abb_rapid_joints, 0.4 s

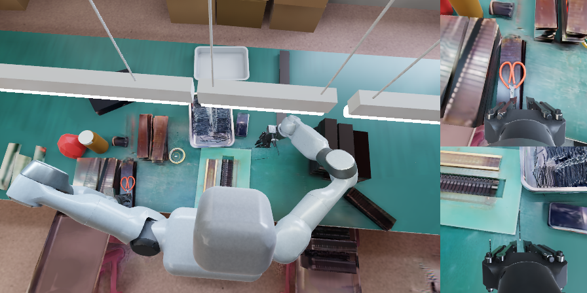R joints 25 47 -95 69 42 2 -52, 512 -188 44, -7 42 -91, 99 16 0, 16. L joints 88 37 28 -127 -118 -24 -7, 164 477 103, 34 8 -94, 23 -97 0, 21. Camera 32 -9 1386, 32 2 -95, 8 -100 1
T_ROB_R: MoveAbsJ [25.4,46.8,-95.3,69.1,41.9,1.9,-52.2], vmax, fine, tool0;
T_ROB_R: g_MoveTo 15.6;
T_ROB_L: MoveAbsJ [88.4,37.4,28.5,-127.5,-117.7,-23.9,-6.5], vmax, fine, tool0;
T_ROB_L: g_MoveTo 21.4;

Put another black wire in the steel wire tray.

T_ROB_R: MoveAbsJ [22.1,49.2,-95.2,67.5,42.2,1.7,-49.1], vmax, fine, tool0;
T_ROB_R: g_MoveTo 16.5;
T_ROB_L: g_MoveTo 22.1;
